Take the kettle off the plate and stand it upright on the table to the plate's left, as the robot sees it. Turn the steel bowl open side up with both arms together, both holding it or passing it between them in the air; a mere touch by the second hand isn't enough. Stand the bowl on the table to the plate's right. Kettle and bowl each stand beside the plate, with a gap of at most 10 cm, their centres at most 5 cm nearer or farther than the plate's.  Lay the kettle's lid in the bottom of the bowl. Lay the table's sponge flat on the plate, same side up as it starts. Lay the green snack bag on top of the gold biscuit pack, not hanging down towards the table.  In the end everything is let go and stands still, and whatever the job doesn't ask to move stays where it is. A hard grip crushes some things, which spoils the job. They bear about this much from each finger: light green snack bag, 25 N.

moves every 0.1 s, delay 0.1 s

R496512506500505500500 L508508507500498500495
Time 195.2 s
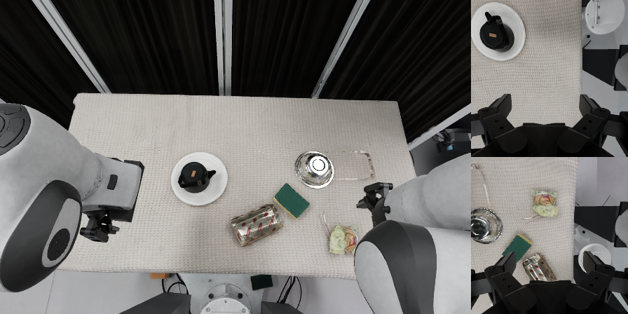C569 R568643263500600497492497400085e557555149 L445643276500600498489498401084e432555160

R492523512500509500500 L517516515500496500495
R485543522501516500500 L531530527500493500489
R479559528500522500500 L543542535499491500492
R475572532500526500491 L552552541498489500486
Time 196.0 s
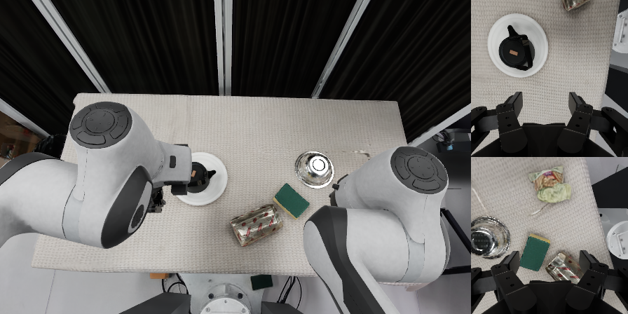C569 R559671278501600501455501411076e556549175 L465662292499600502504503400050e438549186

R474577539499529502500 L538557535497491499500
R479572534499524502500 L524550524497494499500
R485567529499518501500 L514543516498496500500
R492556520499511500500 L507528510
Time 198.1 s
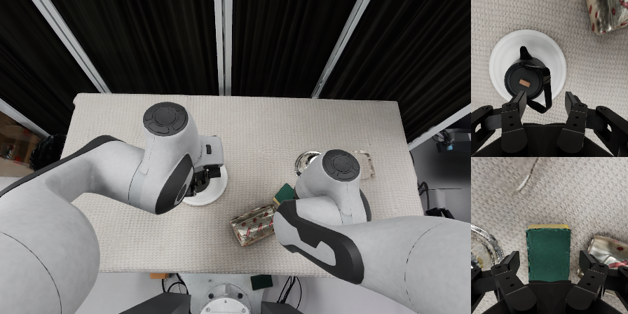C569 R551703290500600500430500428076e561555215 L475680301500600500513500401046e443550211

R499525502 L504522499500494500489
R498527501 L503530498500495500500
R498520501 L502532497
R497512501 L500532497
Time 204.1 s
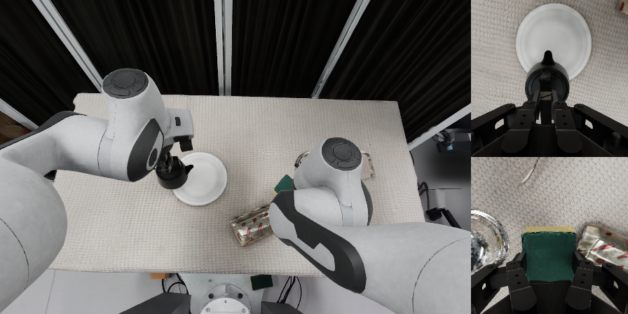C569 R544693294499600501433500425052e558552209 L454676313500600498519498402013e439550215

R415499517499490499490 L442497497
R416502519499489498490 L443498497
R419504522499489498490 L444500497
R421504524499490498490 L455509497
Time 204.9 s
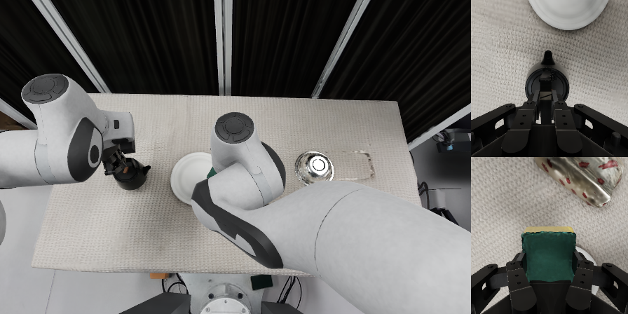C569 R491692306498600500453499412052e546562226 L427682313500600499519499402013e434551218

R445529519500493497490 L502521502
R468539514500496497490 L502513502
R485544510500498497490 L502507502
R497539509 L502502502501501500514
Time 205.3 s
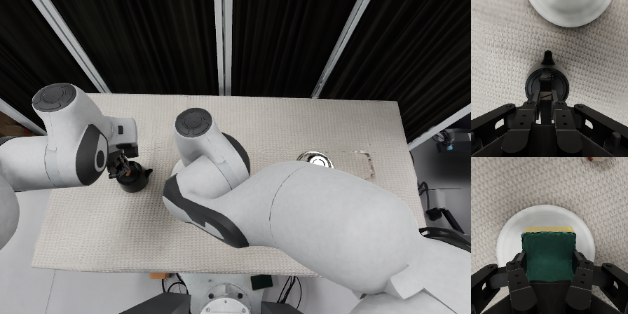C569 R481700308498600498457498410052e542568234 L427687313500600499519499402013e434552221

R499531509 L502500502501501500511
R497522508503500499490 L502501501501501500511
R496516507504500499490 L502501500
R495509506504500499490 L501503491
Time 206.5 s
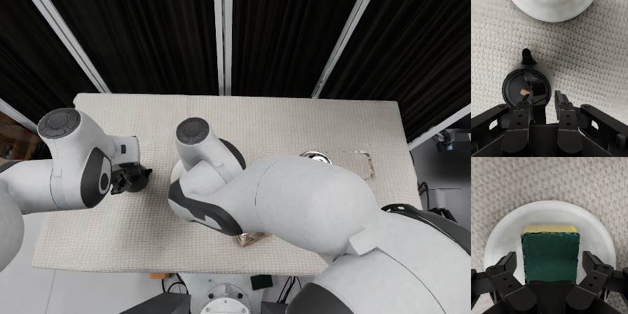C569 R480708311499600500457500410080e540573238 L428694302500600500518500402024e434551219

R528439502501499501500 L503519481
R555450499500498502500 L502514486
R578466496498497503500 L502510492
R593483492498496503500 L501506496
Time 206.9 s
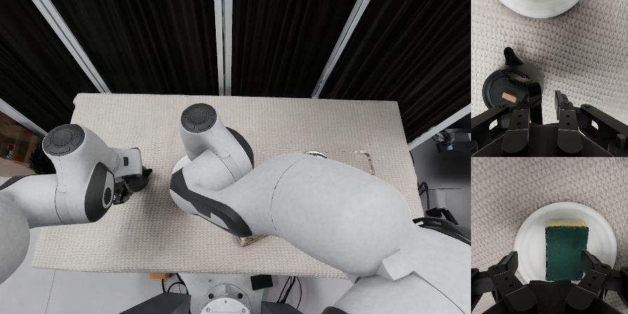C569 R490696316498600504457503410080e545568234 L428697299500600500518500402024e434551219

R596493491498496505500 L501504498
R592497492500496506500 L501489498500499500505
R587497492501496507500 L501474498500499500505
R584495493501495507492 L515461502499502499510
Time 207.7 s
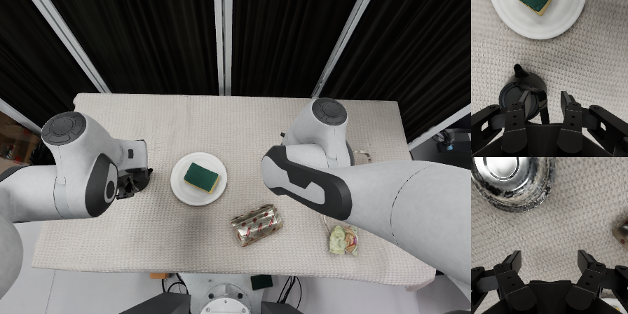C569 R547697319490599504462500407071e565561227 L440685302503600502511502401043e437549212

R579495498502495507500 L586509520495516494500
R579495499502495507500 L585515524494516494500
R579496501502495507500 L583518527494516494500
R573497503501496507500 L583519529494516494500
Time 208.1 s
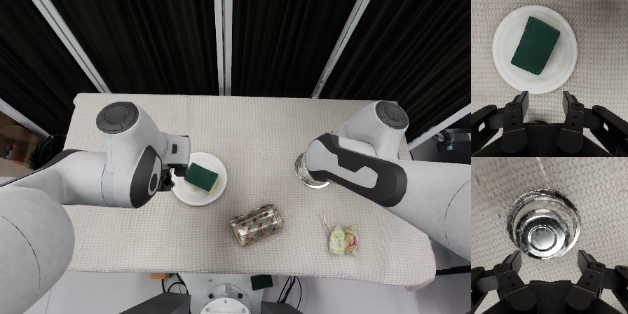C569 R574697319486599507465502406071e574561225 L467686307509600500494501400044e441551218

R568498505500496508500 L584518530495517494500
R545507504500496507500 L585518530495517494500
R525515503499496506500 L585517531495516494500
R505514502499497505500 L586517531494516494506
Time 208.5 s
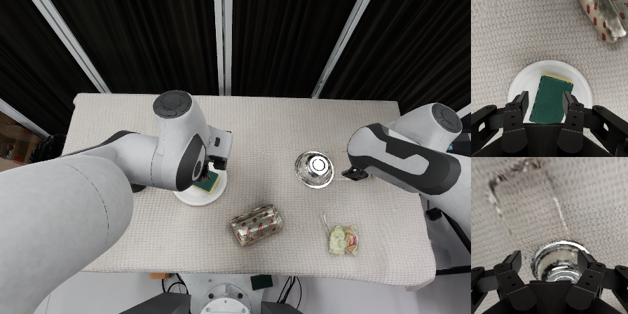C569 R595699320483598508467502406071e581564226 L496691314515599496475500403045e448558232

R494509501499497505500 L586517532494516494506
R492502501499498504500 L586517532495517494500
R493498501500498504500 L586518533495517494500
R493496500500498504500 L586518534496517494500
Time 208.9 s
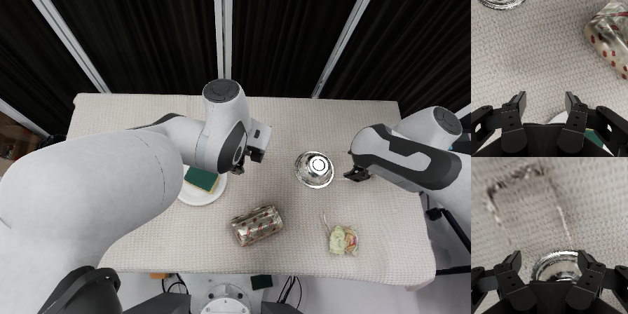C569 R594701320482598507468501405071e583565228 L522694320521597491460500408050e455568244

R493496499500498504500 L585518535496517495500
R493496498499499503500 L580517535496516496500
R495497498 L576517534497516496500
R497497498 L560515531497513497500
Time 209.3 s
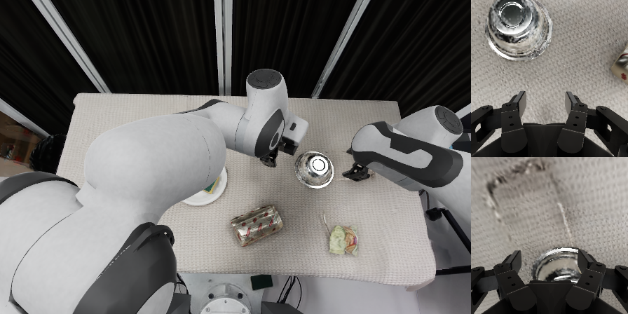C569 R593701320480598507469500405071e583566228 L544697325524596485447501415050e463579252

R499498498 L546513527498510498500
R500498498 L526509521498506500500
R501498498 L511505517499504501500
R501498499 L502502512
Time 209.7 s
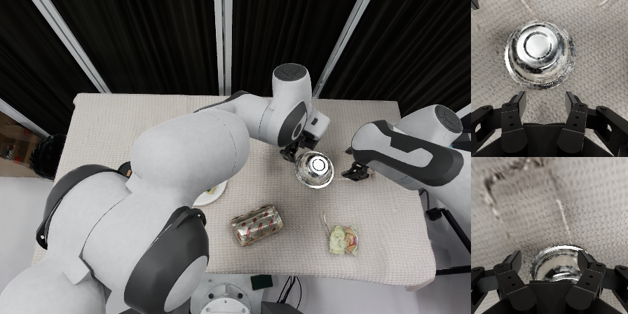C569 R592701320479598506469500405071e583565228 L556700329526595483441501419050e468589258

R501498499 L498499509
R501499499 L497498507
L496499506
L497499505
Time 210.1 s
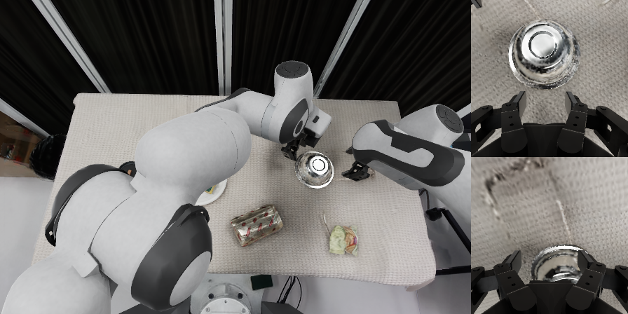C569 R593700320479598507469500405071e583565228 L556700331525595482440501420050e469592259

L499501503
L499501501
hold
hold
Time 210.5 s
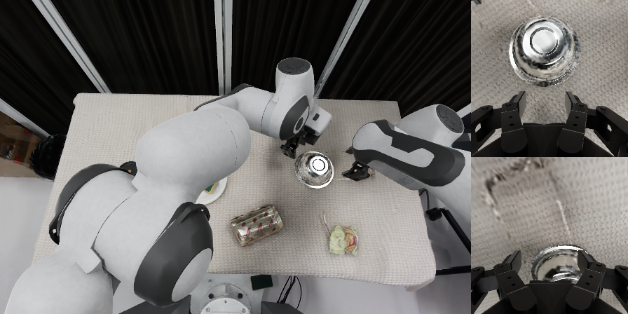C569 R593700320479598507469500405071e583565228 L555700332524595482439500421050e469592259

hold
hold
hold
hold
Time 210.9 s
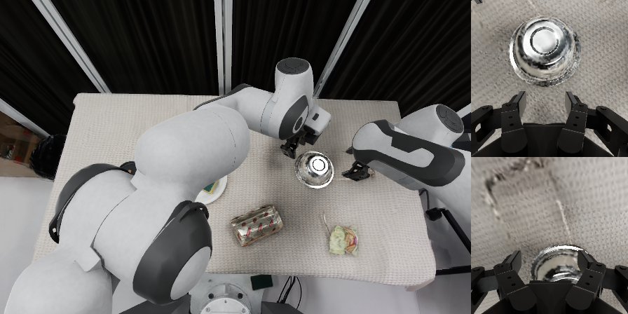C569 R593700320479598506469500405071e583565228 L555700331525595481440500420050e469593260

hold
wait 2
R498508501 L502508499
R496517503 L505517498
R494525505 L507525497
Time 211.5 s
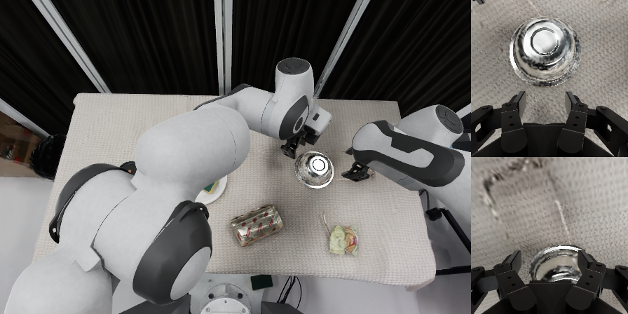C569 R592701319479598506469499405071e584566229 L555702331524595481440499420050e469594260

R494531508 L511530497
R495532510 L512529499
R496530511 L513525501
R498524511 L512519503
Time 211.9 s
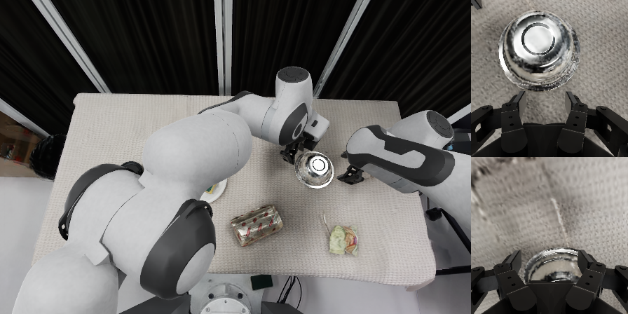C569 R590707319478597505469498405071e584568230 L556708329523595479440497420050e470596261

R500519512 L510514505
R502514512 L508509506
R503512512502500498500 L507507506
R502510513502500498500 L508506505
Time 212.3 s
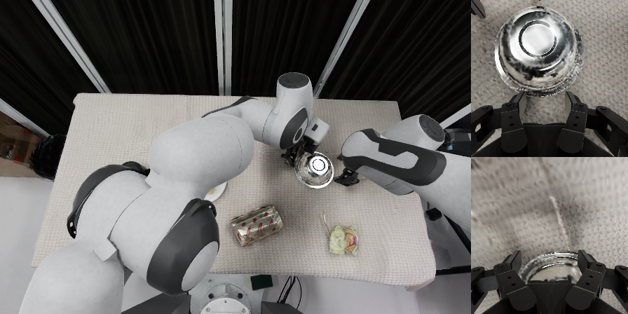C569 R589710319477597505469498405071e585570232 L557711328524595479440497420050e471598261

R500509514502500498500 L509505504
R499509514502500498500 L511505503
R498509515 L511505502
R497509515 L511505502
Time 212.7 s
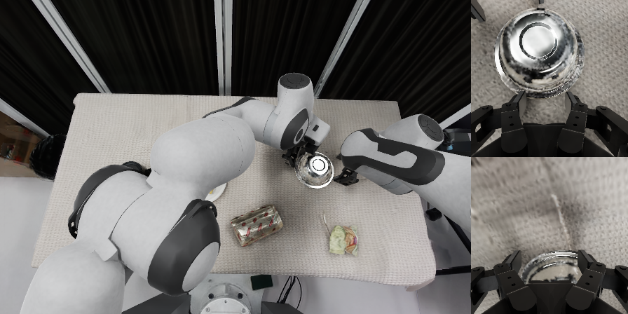C569 R588710319477597505470498405071e585570233 L558711327524595479440498420050e472598261

R497509515 L511505502
R498509515 L511505503
R498509515 L510505502
R499509514 L510506502
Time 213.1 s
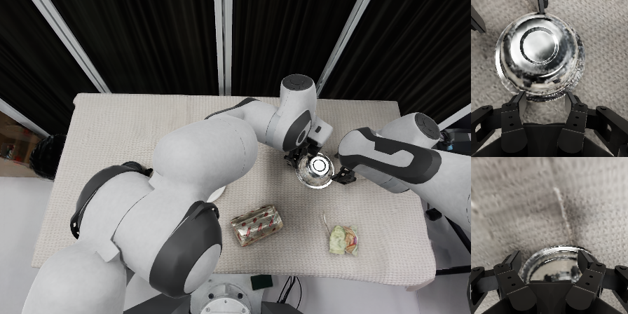C569 R587710320477597505470498405071e585570233 L559711327524595479440498420050e472598261

R498509515 L511506501
R497509515 L512506500
R496509516 L513506500
R496509516 L513506500
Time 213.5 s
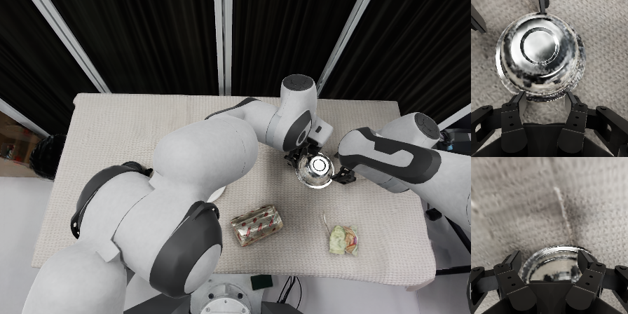C569 R587710320477597505470498405071e585570233 L559711327523595480440498420050e472598261

R497509516 L512506499
R497509516 L512506499
R497509516 L512506499
R497509515 L512506498
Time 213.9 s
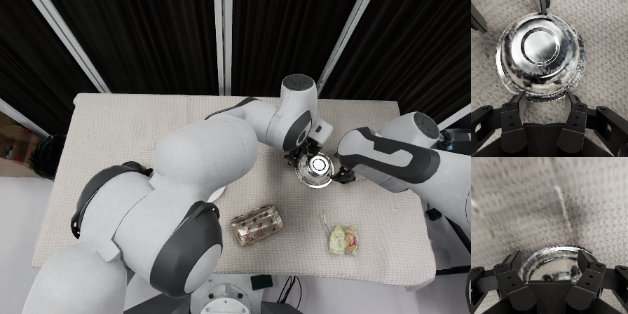C569 R587710321478597505470498405072e584570234 L560711328524595481440499420050e473599261

R497509512 L512506496
R497508511 L511505494
R497507511 L510504493
R496506512 L508503492
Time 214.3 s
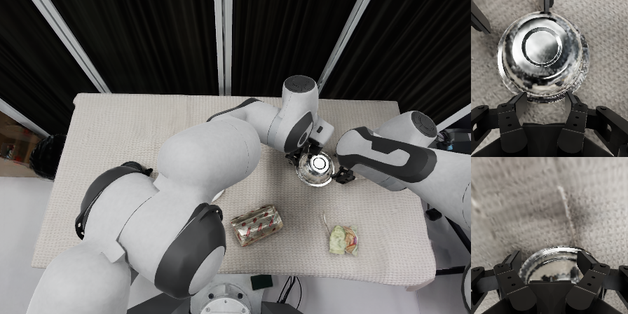C569 R587711321478598505470498405072e584571234 L561712329524596483440500420050e473599261

R497505512 L508501492
R497505512 L507500492
R497505512 L507500492
R497505512 L507500492
R497505512 L507500492
R497505512 L507500492
R497505512 L507500492
R497505512 L507500492
R497504512 L507499492
R497504512 L507499492
R494500510502501501500 L507499493
R491495509502502503500 L508499494
R491492509501502503500 L508498494
R490489509500503504500 L507498494
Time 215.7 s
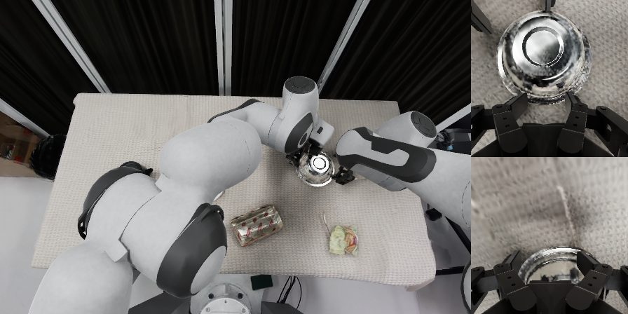C569 R587711321478598505470498405072e584571234 L561712329524596483441501420050e474600261

R489487510498503505500 L507497494
R488485510496504505500 L506497494
R486484510494504505500 L505496494
R485485510493505505500 L505496494
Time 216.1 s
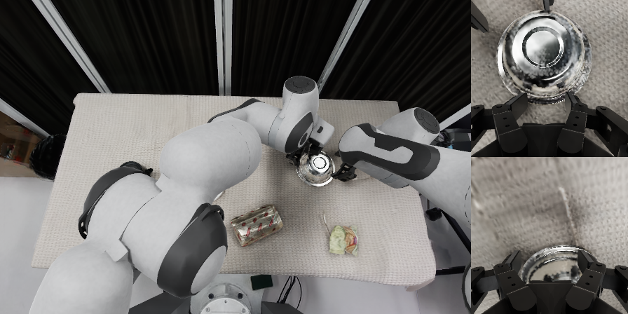C569 R588709322477597502468494406072e585571234 L561712330524596483441501420050e474600261

R485486511491505505500 L505496493
R485487512490506505500 L504496493
R484491512487506504500 L504496492
R485495513483507504500 L504497491
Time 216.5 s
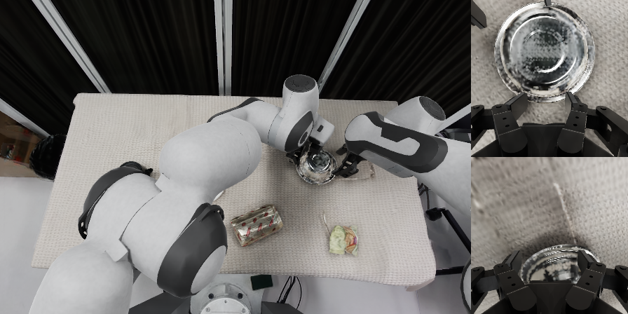C569 R587705323473596493463482409072e584573236 L561711331524596484441501419050e474600261

R485499512480507503500 L503497491497501499500
R485501511478507503500 L503497491497501499500
R485503510478507502500 L503497491497501499500
R486505509479506501500 L503497490497501499500
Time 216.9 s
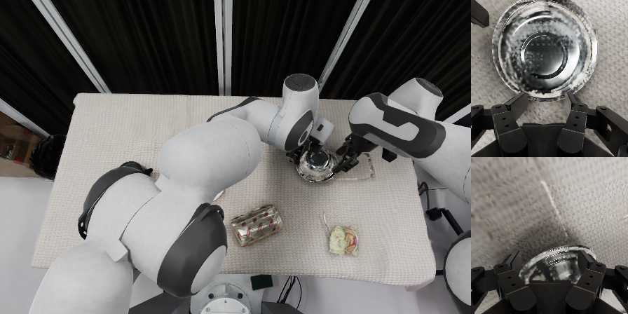C569 R586704322470592474458463417072e584578241 L561711331524596484441501419050e474600261

R487505508480506501500 L503497490497501499500
R488505507480507501500 L503497490497501499500
R489505506482508503500 L503497490497501499500
R489505506484509504500 L502497491497501499500
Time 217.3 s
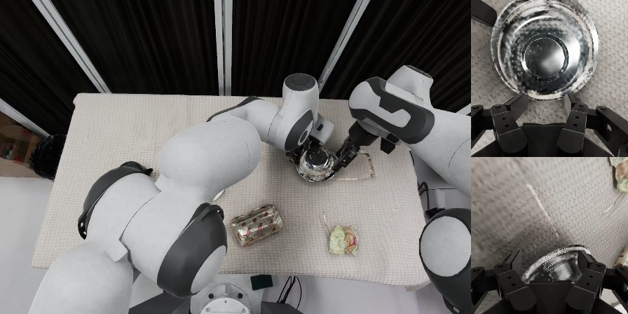C569 R586704321468586460454449427072e585585246 L561711331524596484441501419050e474600261

R489504506485510505500 L502497491497501499500
R489503505486511506500 L502497491497501499500
R490502505486512507500 L502497491497501499500
R491501504486513507500 L502497491497501499500
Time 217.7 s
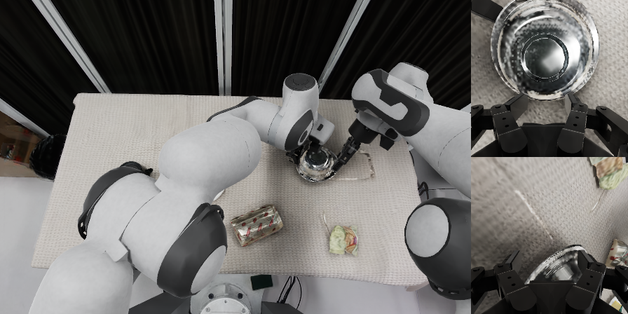C569 R586704320463578450449437441072e587594251 L561711331524596484441501419050e474600261

R489497501483519509494 L502496491497501499500
R487493499481525510494 L502496491497501499500
R487491496479530511487 L501496492497501499500
R487490495479533511492 L500496493497501499500
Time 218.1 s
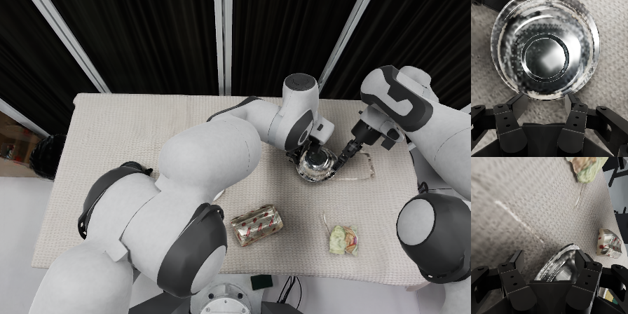C569 R585703316447565446442425467059e591601252 L561711331524596484441501419050e474600261

R488490494480535512482 L499496494
R488488493481536513488 L499496495
R487487493482539511481 L498496496
R487486493483541509490 L497495497
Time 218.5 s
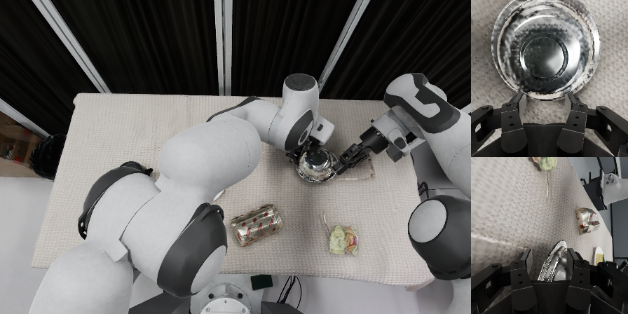C569 R584702314427551455444417498044e596602250 L561711330524596483441501420050e474600261

R486486495487541508482 L496495497
R486486498490540506490 L496495498
R487487499495529503492 L492492501
R489489500498518501500 L488488504
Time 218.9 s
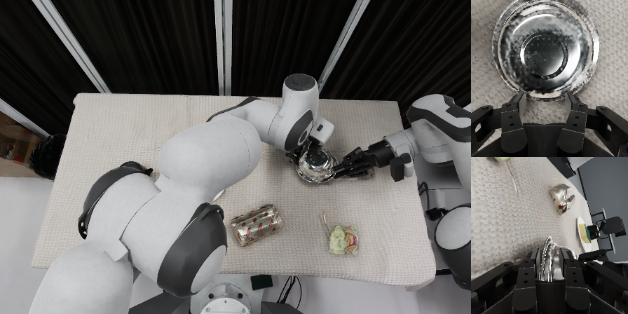C569 R582700312411540479456415529026e601597245 L561711330523596483441500419050e473600261

R491490500500510500500 L482483508
R492490501501506500500 L477478512
R494492501501504500474 L473470515
R496492500501503501474 L469464518
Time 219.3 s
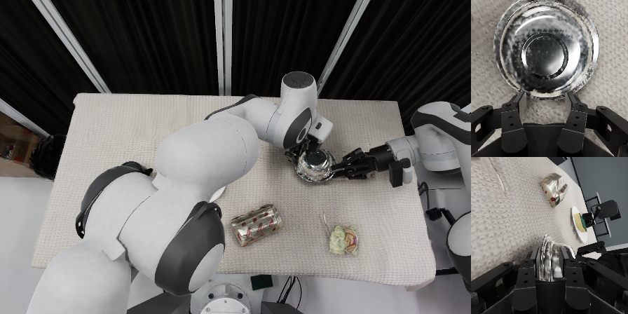C569 R580699313410540484457416532018e601593243 L558708332524596482441500419050e472599261

R498492498501502501477 L469458517
R500494498501502500486 L470454515
R501497498501501500495 L476464510
R503500498 L481475506
